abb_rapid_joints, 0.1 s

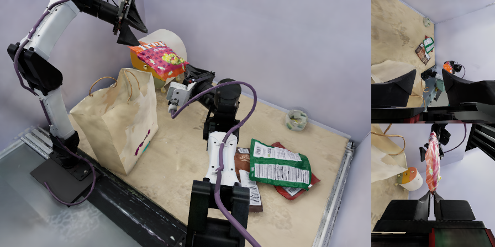R joints 26 74 55 38 -53 -60, 307 -21 404, 16 97 18, 23 -21 95, 7. L joints 7 97 124 -71 51 -33, 361 203 417, 54 -71 -45, -2 -54 84, 72. Camera -184 -364 819, 56 39 -73, 58 -82 0
T_ROB_R: MoveAbsJ [26.0,74.3,55.2,37.7,-53.3,-60.1], vmax, fine, tool0;
T_ROB_R: g_MoveTo 6.8;
T_ROB_L: MoveAbsJ [6.7,96.8,123.9,-70.7,50.8,-33.1], vmax, fine, tool0;
T_ROB_L: g_MoveTo 72.3;

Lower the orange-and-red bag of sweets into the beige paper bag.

T_ROB_R: MoveAbsJ [25.8,74.0,55.1,37.3,-52.6,-60.0], vmax, fine, tool0;
T_ROB_R: g_MoveTo 0.0;
T_ROB_L: MoveAbsJ [3.4,95.4,123.1,-75.3,62.2,-51.3], vmax, fine, tool0;
T_ROB_L: g_MoveTo 72.0;
